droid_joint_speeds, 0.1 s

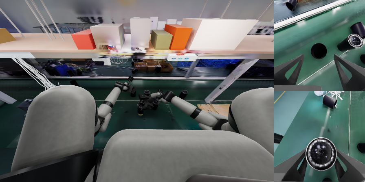R joints -13 37 -38 -111 -10 16 -70, 420 25 133, -19 68 -70, 96 27 0, 61. L joints -12 17 -15 -94 7 49 -20, 640 116 130, 61 -36 -70, -50 -87 1, 89. Torso joints 701. Base. Camera 63 58 673, 71 0 -71, 1 -100 1

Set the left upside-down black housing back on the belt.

[0.01, 0.00, 0.00, 0.00, 0.00, -0.01, 0.01, 0.78, 0.00, -0.03, -0.01, 0.05, -0.02, -0.04, 0.00, 0.00, 0.000, 0.000, 0.000, 0.00]
